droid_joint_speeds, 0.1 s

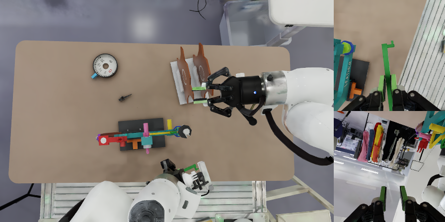R joints -64 61 100 -110 14 133 83, 573 -113 377, -6 97 -24, -94 -13 -31, 24. L joints 0 -9 -51 -121 -17 130 25, 332 -73 225, 7 -27 -96, -92 -40 5, 8. Camera 476 10 1020, 8 -6 -99, 0 -100 6

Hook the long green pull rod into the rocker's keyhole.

[0.16, 0.74, -0.03, -0.21, 0.04, 0.28, -0.50, 0.70, 0.06, -0.16, 0.04, 0.13, -0.14, -0.22, -0.63, 1.00]
